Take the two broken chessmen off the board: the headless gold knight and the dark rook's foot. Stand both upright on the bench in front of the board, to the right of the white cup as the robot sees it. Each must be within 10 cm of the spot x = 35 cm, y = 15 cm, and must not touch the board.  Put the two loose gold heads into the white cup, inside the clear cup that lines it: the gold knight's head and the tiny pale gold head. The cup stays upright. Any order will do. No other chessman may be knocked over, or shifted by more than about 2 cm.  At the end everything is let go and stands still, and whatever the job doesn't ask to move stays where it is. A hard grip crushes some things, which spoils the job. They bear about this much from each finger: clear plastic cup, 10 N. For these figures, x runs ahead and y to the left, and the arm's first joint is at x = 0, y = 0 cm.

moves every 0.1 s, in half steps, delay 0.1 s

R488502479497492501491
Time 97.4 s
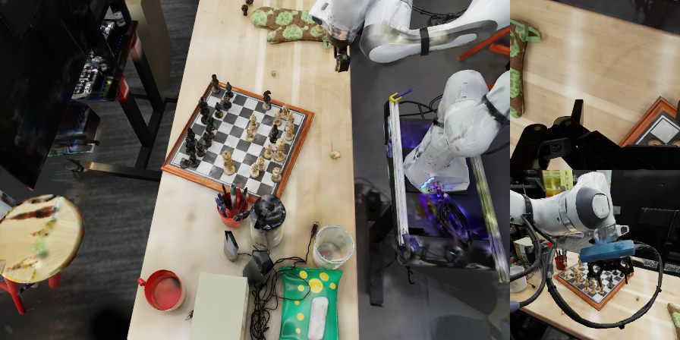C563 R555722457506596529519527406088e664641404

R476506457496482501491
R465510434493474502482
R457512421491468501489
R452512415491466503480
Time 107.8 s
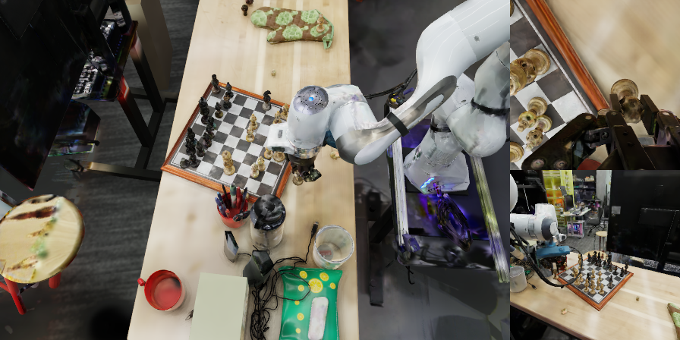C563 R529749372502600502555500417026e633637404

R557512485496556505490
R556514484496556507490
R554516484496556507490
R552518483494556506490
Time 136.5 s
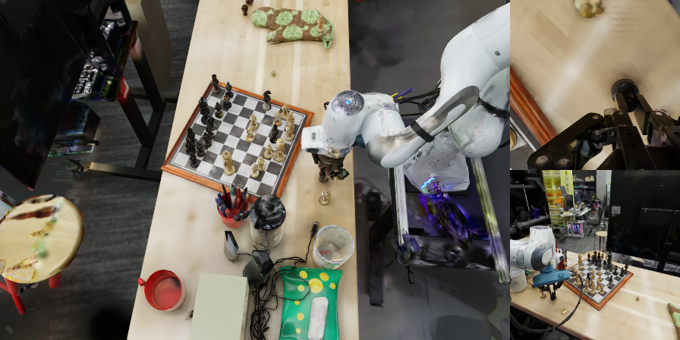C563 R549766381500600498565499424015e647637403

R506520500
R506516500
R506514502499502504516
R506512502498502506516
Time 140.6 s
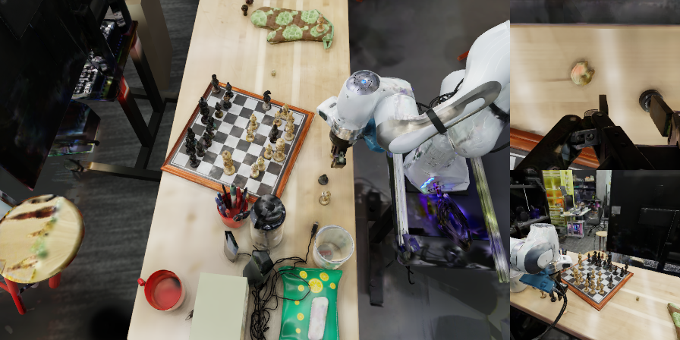C563 R556760392498600499486499401046e664641399

R515502532501556498500
R515502532501556498500
R515500532501554498500
R513500530501550496500
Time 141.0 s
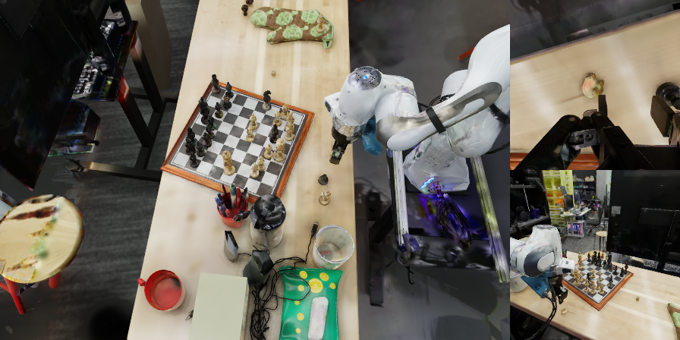C563 R557761396499600499458499409048e666642396

R511500525501538496500
R510500522501530498500
R510500522501526498500
R512500523501524498500
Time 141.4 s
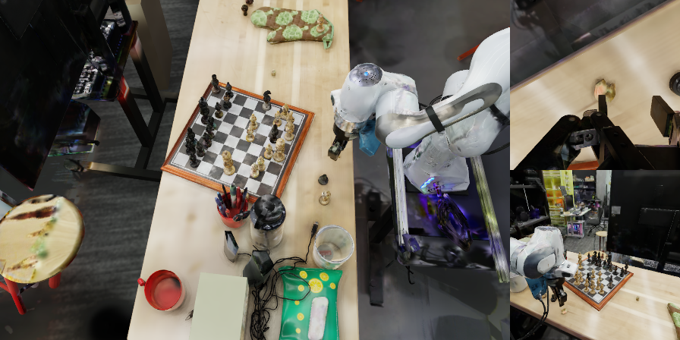C563 R558761398499600500443499418048e667643394

R512500523501520498500
R507498517501514498500
R504498512501508498500
R504498508
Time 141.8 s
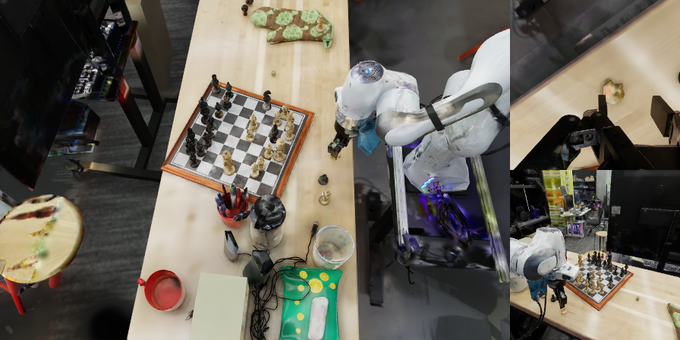C563 R559761400500600500437499423048e668644393

R502498507
R502498507
R500498506
R499498504
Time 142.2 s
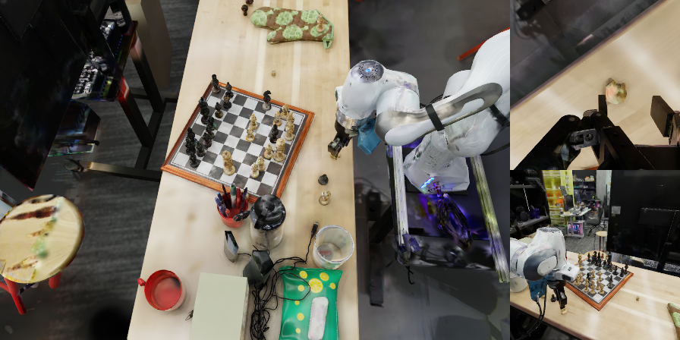C563 R560761401500600500435500424048e668644393

hold
hold
hold
hold
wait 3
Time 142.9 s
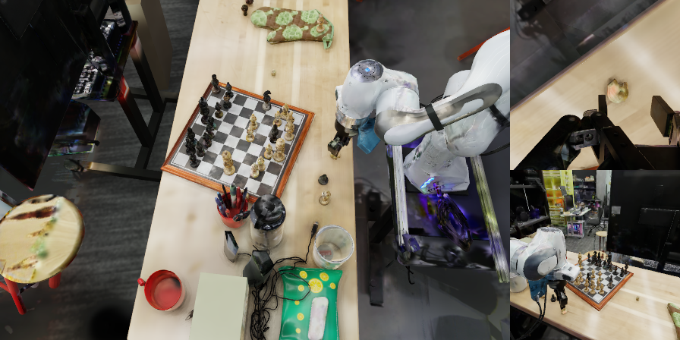C563 R560761401500600500435500424048e668644392

hold
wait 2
R496522507500498500490
R493538515500498500490
R491542514500500500492
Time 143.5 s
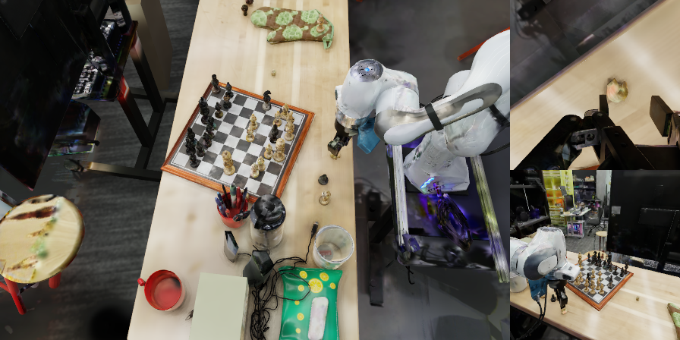C563 R560762402501600500436501423037e666643392

R489552513
R491554508
R494552506
R494548504
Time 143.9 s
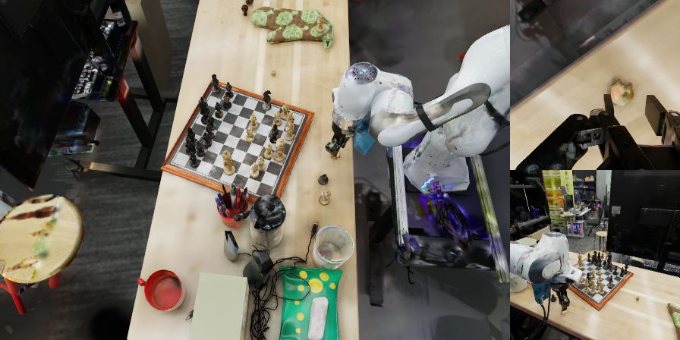C563 R559767403502600500436501423037e661641393

R494540504
R495534503
R495530503
R497530503
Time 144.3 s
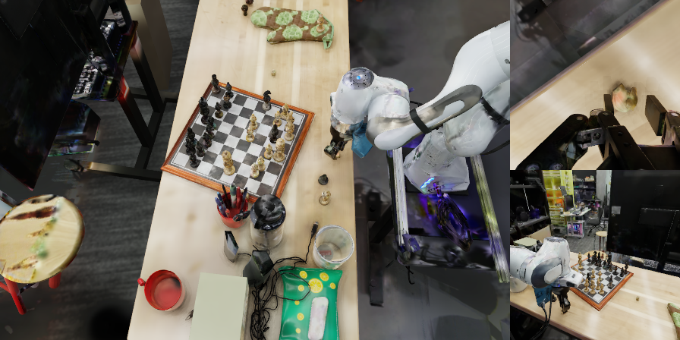C563 R559771403502600499436501423037e657640394

R497532503
R497530503
R497524503
R497520503
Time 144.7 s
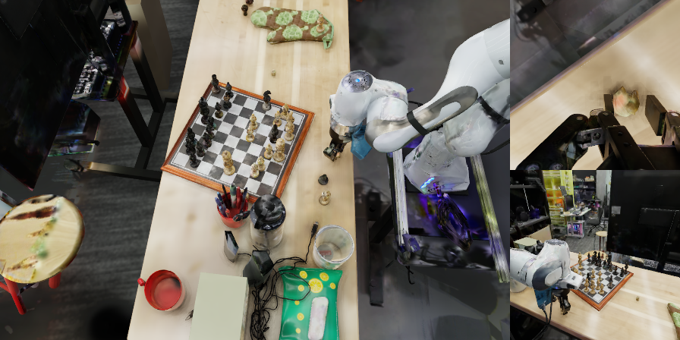C563 R559773403502600499436501423037e655639394

R497514503
R497512503503500505500
R497512503503500505500
R497512503503500505500
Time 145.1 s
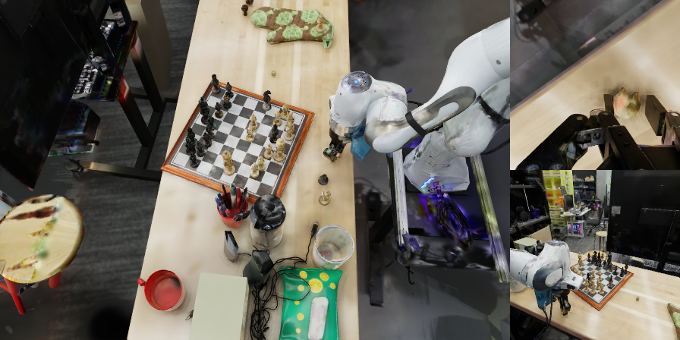C563 R559774403502600500436501423037e654639395

R499512504
R499508502
R500504500
hold
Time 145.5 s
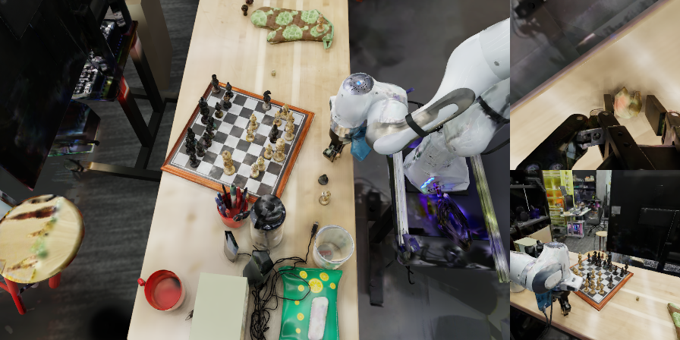C563 R558775403500600500436500423037e653639395

hold
hold
R503502499500500500463
R503502499500500500463
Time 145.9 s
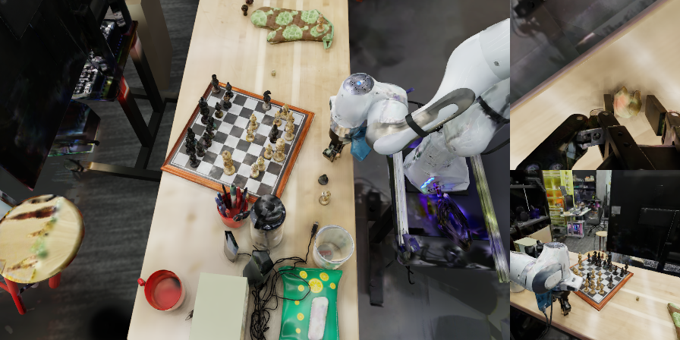C563 R558775403500600500436500423035e653639395

R503502499500500500465
R504504499500500500474
R504504499500500500474
R504504499500500500474
R504504499
R504504499
R504504499
R504504499
R504494499
R504482499
R504460499
R504436499
